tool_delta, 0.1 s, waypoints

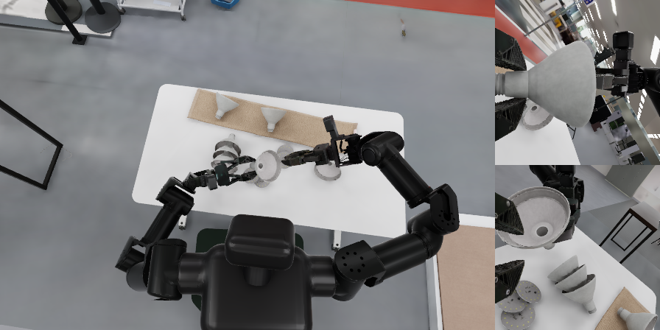R 154 1102 383, -87 50 2, 41 69 60, 33. L 50 1145 375, 96 8 27, 20 47 -86, 33. Camera 1354, 1 95 31, 100 -1 0

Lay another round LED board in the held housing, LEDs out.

R500534493485487492513 L498498490501501498467
